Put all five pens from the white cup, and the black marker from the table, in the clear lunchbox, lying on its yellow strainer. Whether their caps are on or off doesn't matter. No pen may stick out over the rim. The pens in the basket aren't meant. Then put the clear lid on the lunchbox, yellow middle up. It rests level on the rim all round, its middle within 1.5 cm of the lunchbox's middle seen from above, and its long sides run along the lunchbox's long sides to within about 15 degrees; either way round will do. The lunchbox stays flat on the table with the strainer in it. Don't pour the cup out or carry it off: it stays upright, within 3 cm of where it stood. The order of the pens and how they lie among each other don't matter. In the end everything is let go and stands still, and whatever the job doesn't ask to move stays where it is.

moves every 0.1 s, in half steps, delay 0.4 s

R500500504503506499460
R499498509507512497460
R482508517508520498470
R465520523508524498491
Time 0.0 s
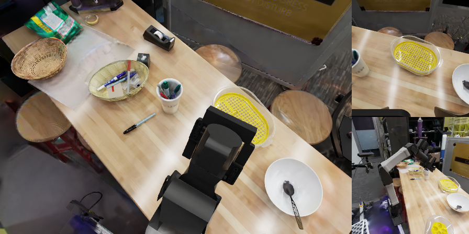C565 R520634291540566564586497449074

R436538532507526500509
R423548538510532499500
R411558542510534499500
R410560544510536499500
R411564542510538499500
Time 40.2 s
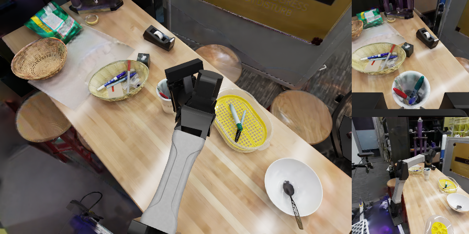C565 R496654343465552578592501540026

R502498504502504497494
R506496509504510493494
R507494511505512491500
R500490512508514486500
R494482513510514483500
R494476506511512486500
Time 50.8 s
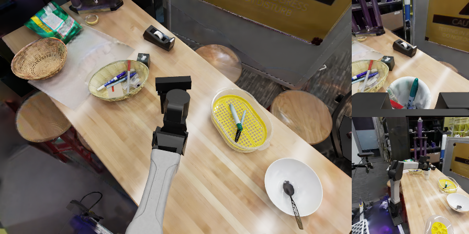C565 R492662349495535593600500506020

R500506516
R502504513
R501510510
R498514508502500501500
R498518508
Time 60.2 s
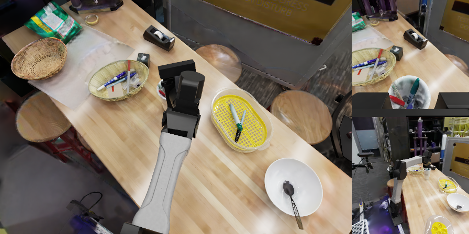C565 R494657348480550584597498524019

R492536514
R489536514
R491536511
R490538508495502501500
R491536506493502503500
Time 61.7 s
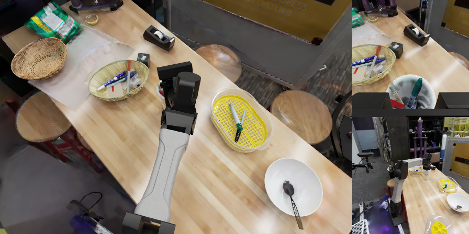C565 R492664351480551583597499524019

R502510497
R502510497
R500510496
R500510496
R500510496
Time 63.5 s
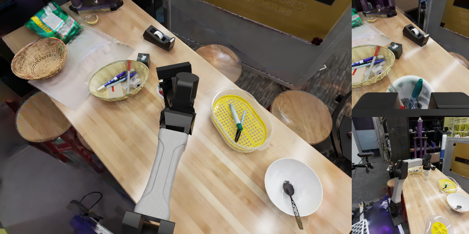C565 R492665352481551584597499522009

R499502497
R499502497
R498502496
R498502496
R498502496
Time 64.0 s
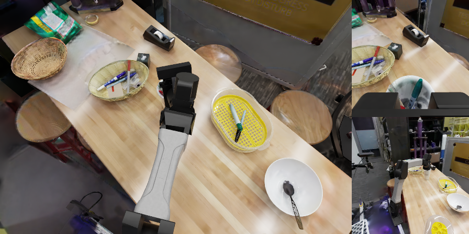C565 R492665352481551584597499522008

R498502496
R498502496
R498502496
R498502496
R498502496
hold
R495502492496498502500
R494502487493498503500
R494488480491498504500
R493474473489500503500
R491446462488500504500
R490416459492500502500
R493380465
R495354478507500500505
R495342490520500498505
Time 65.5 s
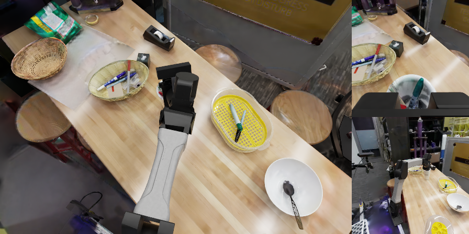C565 R491665349480556581597502523008

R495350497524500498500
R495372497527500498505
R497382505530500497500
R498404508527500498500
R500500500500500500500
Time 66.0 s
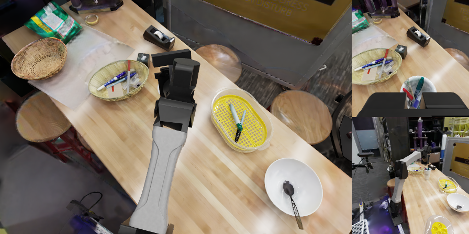C565 R490643344481556581597501522000

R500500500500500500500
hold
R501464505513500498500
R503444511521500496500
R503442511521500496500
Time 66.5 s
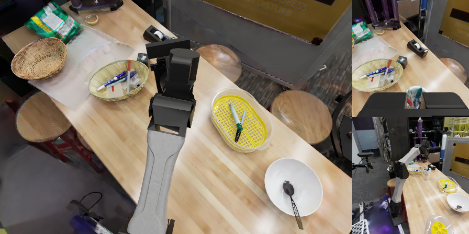C565 R489639343481556581597501523000

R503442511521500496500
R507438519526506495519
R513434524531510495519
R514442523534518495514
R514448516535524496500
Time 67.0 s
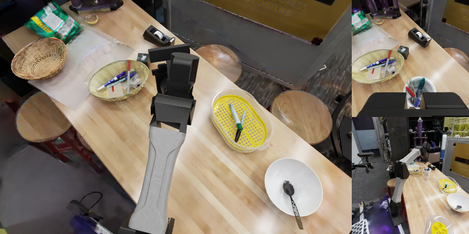C565 R489641342481558579597503522000

R510452506537532497500
R512446507544536496500
R513448506547540496500
R514452504549542497500
R512464507543538498500
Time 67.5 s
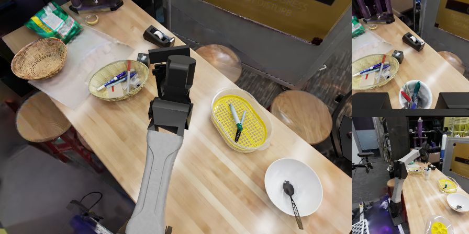C565 R490643343489554584599499513020

R511476509538534500500
R511480513531522500500
R508484514523512500500
R508476510519506500500
R503470507516502500500
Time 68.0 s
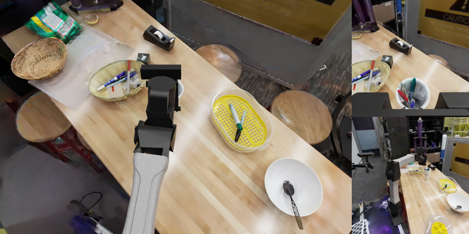C565 R489647341506544590600495495020

R502466504516502500500
R501466503514502499500
R502466501513502501500
R499466502513500501500
R501464503513500501500
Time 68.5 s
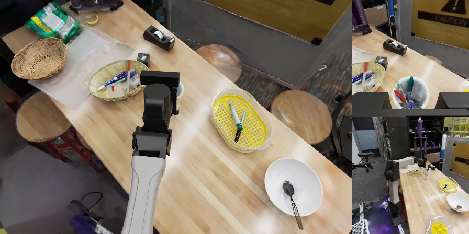C565 R489651342512541591599495489020

R502464501513500501500
R500468500513500501500
R500474500511500502500
R500484500506500501500
hold
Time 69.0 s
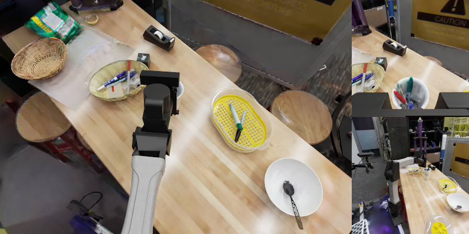C565 R489651343513540591599495488020

R502506501
R502508501
R500508500
R500508500
R500508500
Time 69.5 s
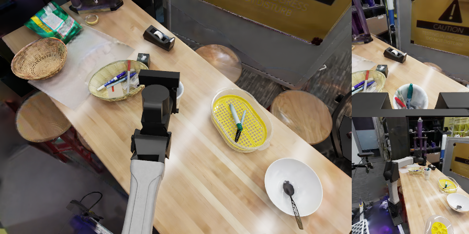C565 R489646343513534593599496488020

R500508500
R499508502
R499508502
R500506500
R500506500
R500506500
R500506500
R500506500
R499506502
R499504502
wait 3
R500494500
R500494500
R500494504504500500500
R499494509506500501500
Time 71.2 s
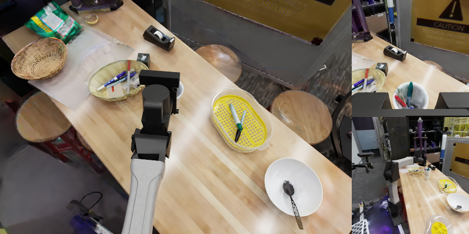C565 R489647343513536593599496488020

R500500512506498501500
R501504514508498502500
R499506513506498501500
R502512513506500501500
R503520511
R503522511
R504522512
R504520512503500502500
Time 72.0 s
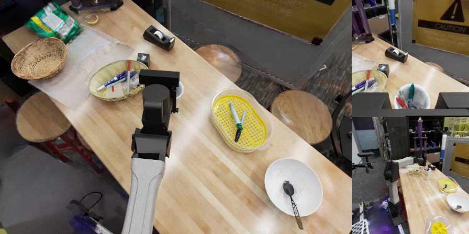C565 R489647344511534593599497489020

R504518512
R504520512
R507522511505502503500
R507522511
R508522510
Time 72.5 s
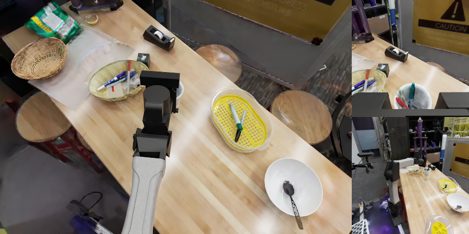C565 R489650345511534593599497489020

R507520511
R507516511
R507518511
R507520511
R507522511
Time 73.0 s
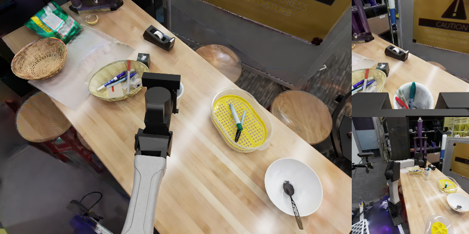C565 R489653346511533594599498489020

R507522511
R509522512
R507520511
R507520511
R507522511
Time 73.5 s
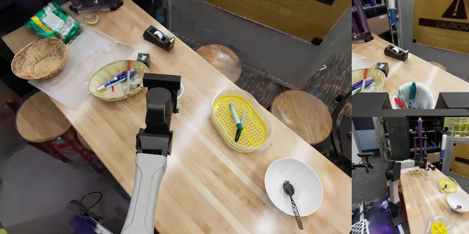C565 R489655348511533594599498489020

R507520511
R507522511
R507522511
R506520509
R506520509
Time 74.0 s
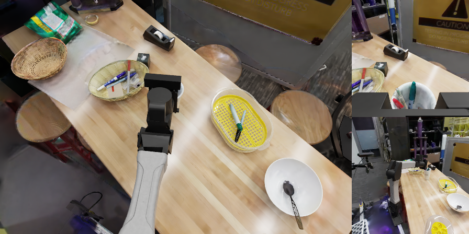C565 R489658350511533594599499489020

R508520510
R507522511
R507524511
R505526510499502502500
R505528508
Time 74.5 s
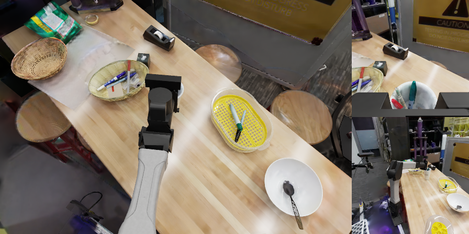C565 R490661351511533594599499489020

R506522506
R505518503
R500500500500500500500
hold
hold
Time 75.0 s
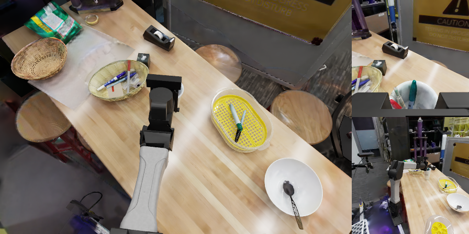C565 R490663353511533594599499489020

hold
R500502500500500500495
R500504500500500500495
R500506500500500500492
R500506500500500500494
R500506500500500500495
R500506500
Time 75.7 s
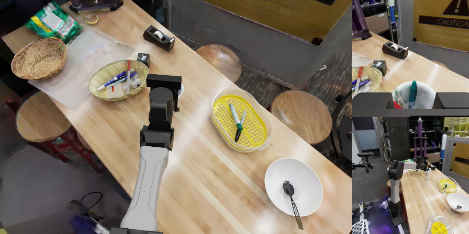C565 R490663353511533594599499489012

R500506500
R500506500
R500506500
R500506500
R500506500
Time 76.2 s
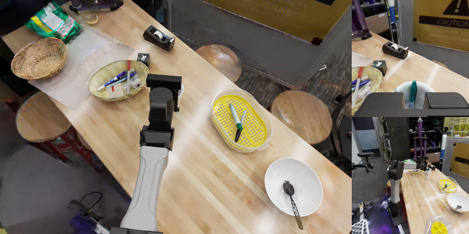C565 R490663353511533594599499489003

R500506500
R501506498
R501506498
R501506498
R501506498
R501506498
R501506498
R501506498
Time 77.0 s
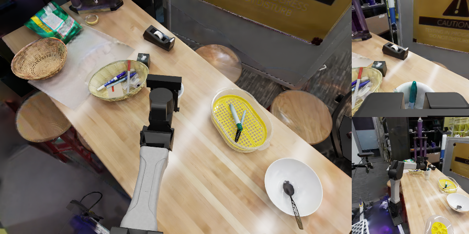C565 R490663353511532594599499489003

R501506498
R501506498
R501504498
R501504498
R501504498
R501504498
R501504498
R501504498
R501504498
R501504498
R501504498
R501504498
R501504498
R501504498
R501504498
R501504498
R501504498
R501504498
R501504498
R501504498
R500504500
R498504499
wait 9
R498504499498500499522
R498502499498500499522
R498504499499500502515
R496504500
R497504498
R496504500
R495506497497498501500
R495506492495498501500
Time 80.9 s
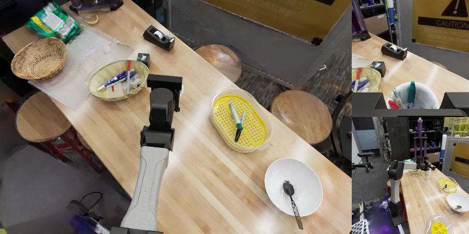C565 R490663353512532594599499488026

R493498489493498500500
R490490485492496502500
R483470482495488501500
R479448480497482501500
R479426478508458502500
R480402479523438505500
R496398476532426505500
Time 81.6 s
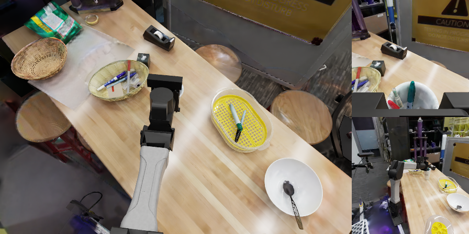C565 R490663353512534593599499488024

R503394476540422503500
R501400475543420503500
R499408474543418503500
R504416479543418503500
R508424484543420503500
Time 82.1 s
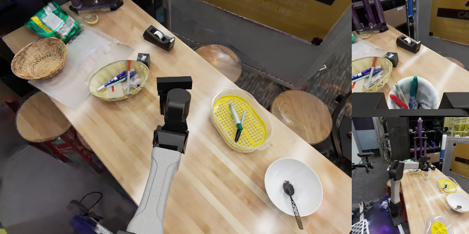C565 R491663348487538592599506512024

R511426486544424501500
R512424484545428499500
R512430491544442494500
R513442494540456492500
R507452500535474489500
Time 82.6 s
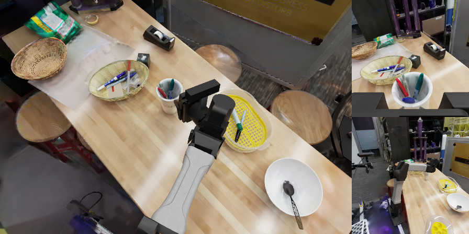C565 R498660342444523579583516554024

R508456507529488487500
R507454511527494486500
R509450512528496484500
R509450512528496484500
R509452512527498486500
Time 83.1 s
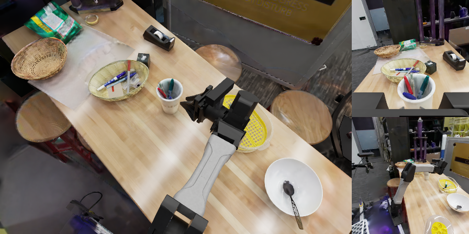C565 R501659340426513566568515572024

R511452513525498485500
R511452513525498485500
R509454512525498485500
R509458512522498487500
R508468510518500490500
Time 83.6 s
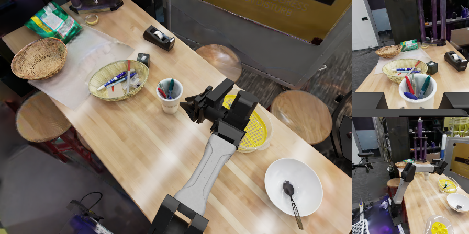C565 R501659340426512566567514573024

R506476506514500492500
R502486504509500494500
R500490500
R498494496
R498496496
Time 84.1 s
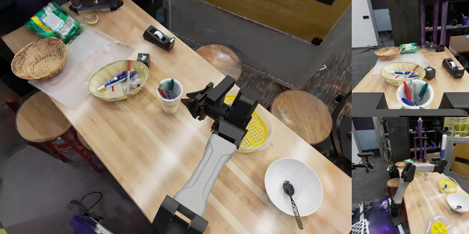C565 R502655342426510566567503574024

R496498495
R496498495
R498498496
R497496498
R498496499
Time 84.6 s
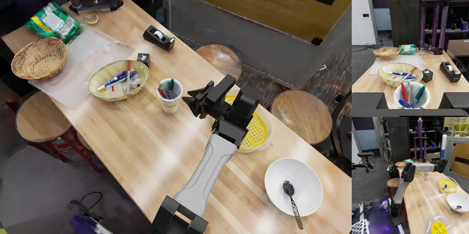C565 R503654342426510566567500575024

R498494499
R500494500
R500494500
R500496500
hold
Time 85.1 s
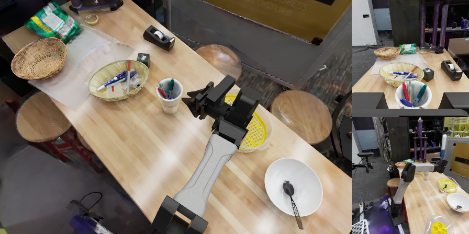C565 R502654342426510566567502575024

hold
hold
R501504503
R504504505496508500495
R506502509493516500495
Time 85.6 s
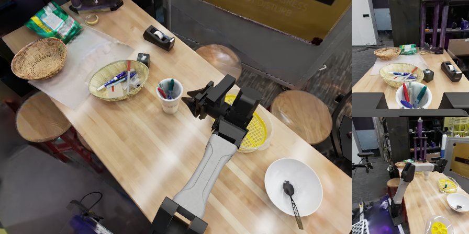C565 R502653342426510566567501575024

R505504508484528500500
R502506504477538500500
R496508502468548502500
R490512501461556502500
R487516499457564502500
R488522497454568503500
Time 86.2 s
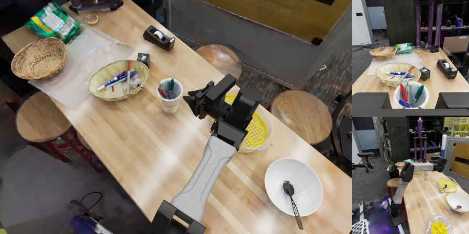C565 R503652342433514573574504568020

R491534495451572503500
R496544495449574504500
R498556496449576504500
R499558497450576502500
R499548502453572500500
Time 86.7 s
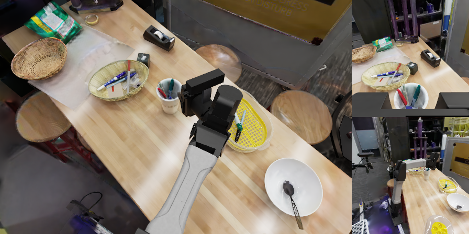C565 R498646341460529587591509539020

R500536504459568498500
R502538513466556498500
R502558515467548501500
R501570514470532503500
R498566515477520503500
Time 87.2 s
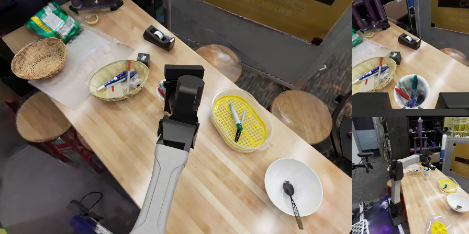C565 R492647342493550587599512500020

R500552512482512503500
R501540510489508503500
R500534512491506504500
R498538511491504504500
R498538511491504504500
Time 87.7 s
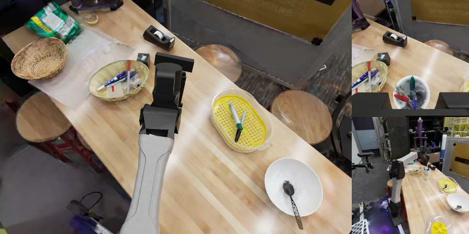C565 R490649344508557581598510483020

R498538511491504504500
R498534511492502502500
R496526507493502503500
R498512503
R500498500
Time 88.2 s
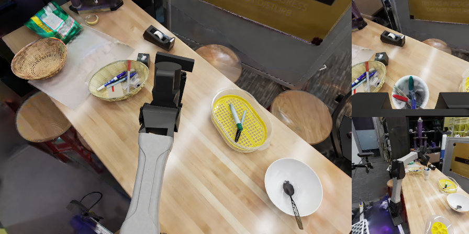C565 R491650345509558581598511481020

R501494498
R501494498
R501494498
R501494498
R501494498
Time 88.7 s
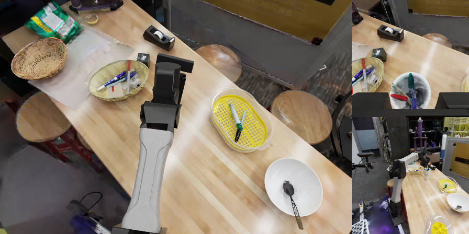C565 R490655345509561578597511480020

R500494500
R500494500
R500494500
R500494500
R500494500
R500494500
R501496498
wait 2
R501492505503500499500
R503488514504500498500
R504494528507500497500
R506506541
R507536551
R505558557
R504570551494498499500
R502568543
R499556539
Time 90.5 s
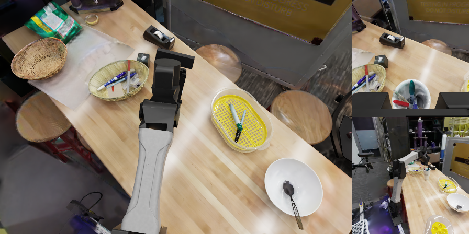C565 R491650348510557582597511480020

R499550539
R498554538
R498564538
R500568535493498500500
R500566531490498501500
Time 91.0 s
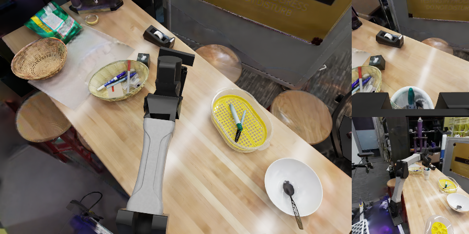C565 R492656355510557581597511480020

R501552529493498500500
R501538529
R500532523
R499532518496498500500
R498534515
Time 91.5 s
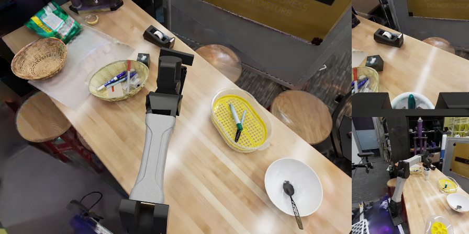C565 R492664360510559580597511480020

R498532515
R498532511
R498530511
R498530511
R498530511
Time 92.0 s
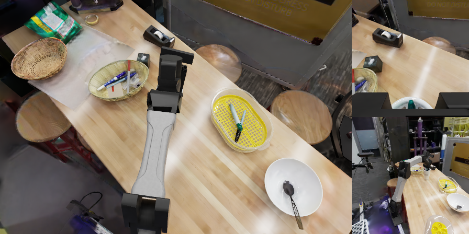C565 R492664361510559580597511480020

R498528508
R497520505
R498510503
hold
hold
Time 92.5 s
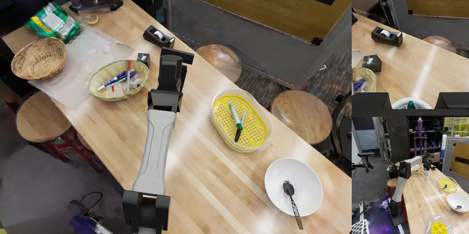C565 R492667362509561579597511480020

hold
R502502501500500500495
R502502501500500500495
R502502501500500500492
R502500501500500500493
R502500501500500500494
R502500501500500500494
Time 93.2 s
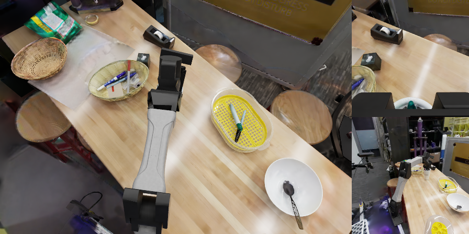C565 R492668362509561579598511481013

R502500501500500500495
R502500501500500500495
R502500501500500500505
hold
hold
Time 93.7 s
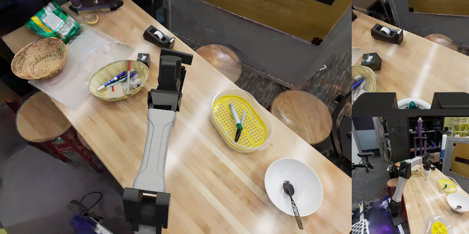C565 R492668362509561579598511481011

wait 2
R501494498
R501486498
R502476501
R503468499
R504450500503500499500
R504436500507500500500
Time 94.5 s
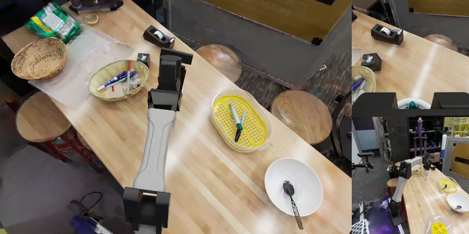C565 R492668363509561579598511481011

R507412500515500498500
R509398496523500497500
R510406487522500499500
R510414480519500500500
R507390469524500498500
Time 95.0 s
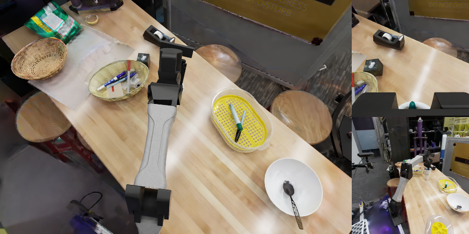C565 R492660366509558581598510482011

R501358463532500498500
R497332454537500497500
R494324447539500498500
R495338450536498498500
R496356453532498498500
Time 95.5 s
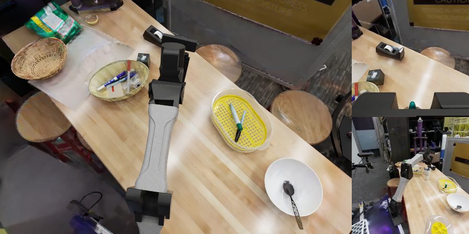C565 R495652366510552585598511481011

R497400466522500499500
R497436475513500501500
R496454476509500501500
R496458476508500502500
R496460476508500502500
